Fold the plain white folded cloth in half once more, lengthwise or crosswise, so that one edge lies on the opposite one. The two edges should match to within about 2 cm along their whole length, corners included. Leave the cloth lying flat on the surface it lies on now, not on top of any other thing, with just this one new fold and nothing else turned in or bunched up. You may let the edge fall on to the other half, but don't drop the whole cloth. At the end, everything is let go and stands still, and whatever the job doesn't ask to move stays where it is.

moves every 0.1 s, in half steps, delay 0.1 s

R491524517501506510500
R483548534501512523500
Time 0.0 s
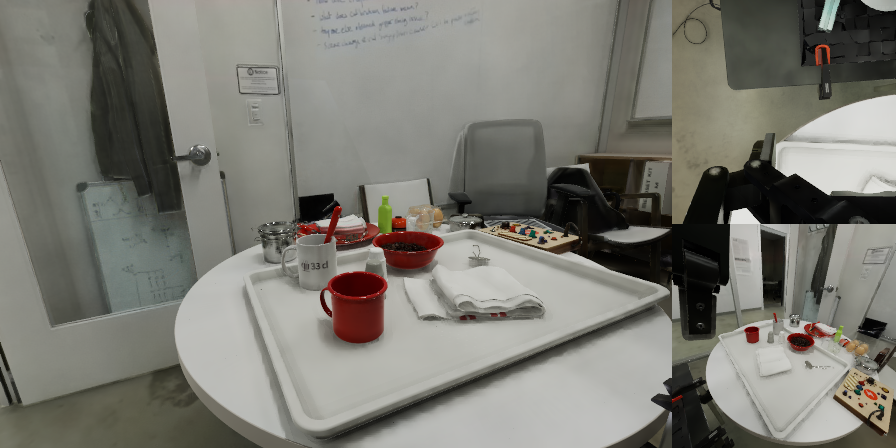C515 R626493349515597479409505459084e635400248

R479556542502514527500
R478568551501514531500
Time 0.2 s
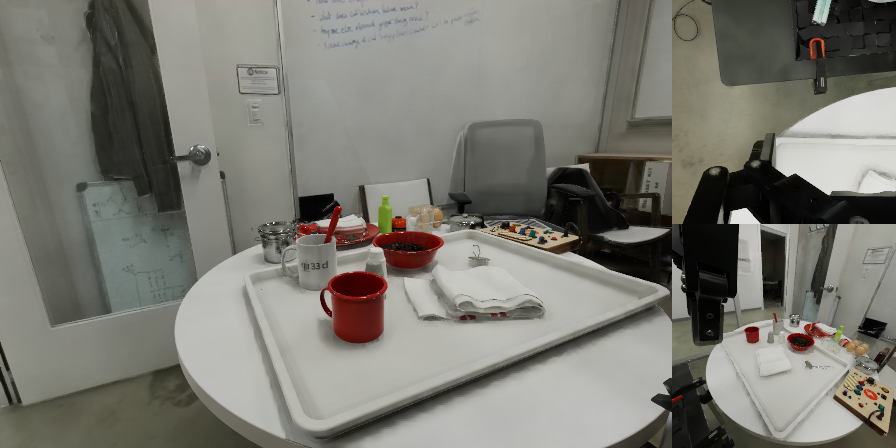C515 R625494350511597479408502461084e635400249

R473574556501514533500
R472566552501512531500
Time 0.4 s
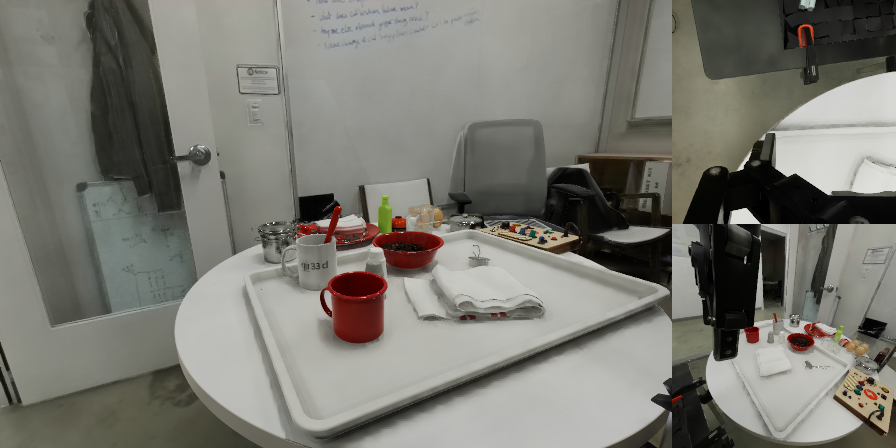C515 R623500354501598479406494466084e635398254

R472570554501514533500
R469572557502514535500
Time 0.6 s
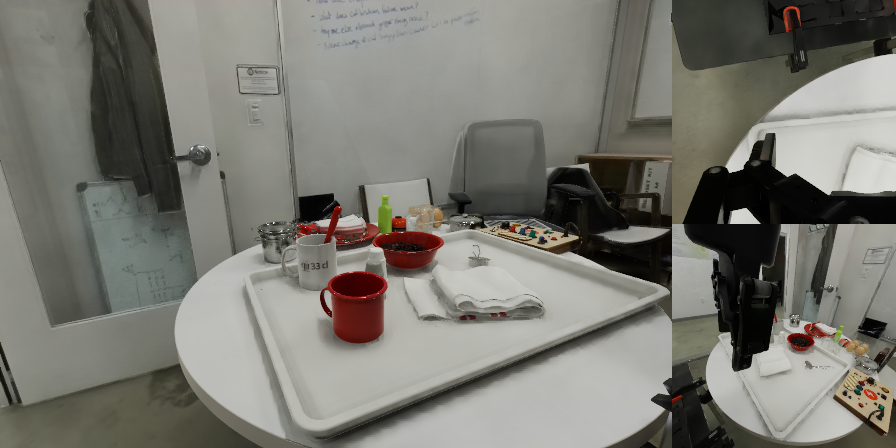C515 R622506357492597479406486470084e634396259

R472564554503512530500
R475568556503512530500
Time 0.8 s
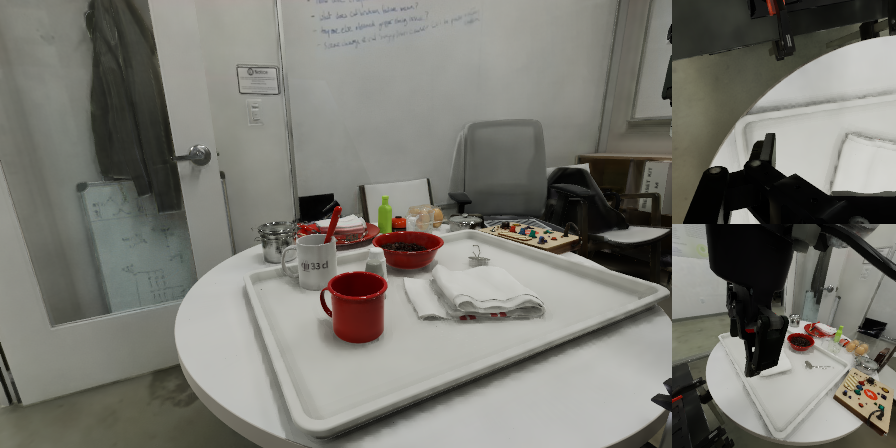C515 R620509359485597479406480473084e634395263

R472570560503514532500
R475562557502512529500
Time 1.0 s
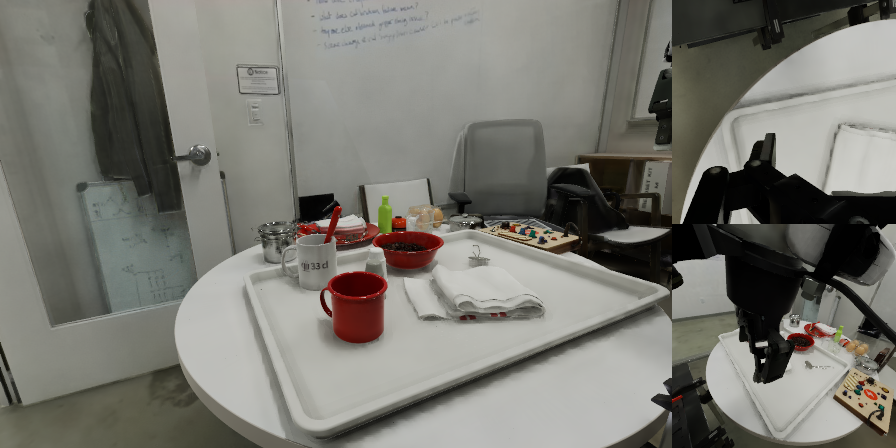C515 R617515363474595481407470477084e634394271

R478568561502514529500
R478570567503514530500
